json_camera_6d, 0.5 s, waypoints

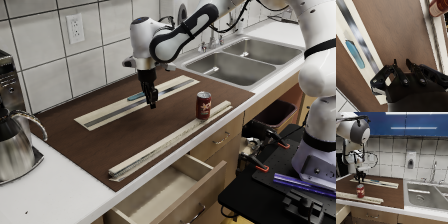R -69 -34 1318, 9 84 53, 41 46 -79, 39. Camera 881, 0 -87 -50
{"arm": {"position": [-0.069, -0.034, 1.318], "rotation": [0.908, -0.288, 0.304, 0.410, 0.459, -0.788], "gripper": 0.039}}

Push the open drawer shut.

{"arm": {"position": [-0.047, 0.001, 1.250], "rotation": [0.951, -0.244, 0.189, 0.289, 0.490, -0.822], "gripper": 0.039}}
